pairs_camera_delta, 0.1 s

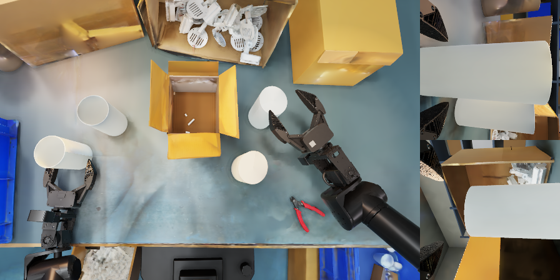R 194 -113 680, -61 -79 5, -79 60 -14, 92. L -441 53 816, 5 -95 30, 100 6 3, 92. Camera 871, 5 -16 -99

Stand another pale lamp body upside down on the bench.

R: rotation rx=+0.0 ry=+0.0 rz=+0.0 grip=+1 | L: position x=+1 y=-25 z=+7 rotation rx=-0.1 ry=-0.2 rz=+0.1
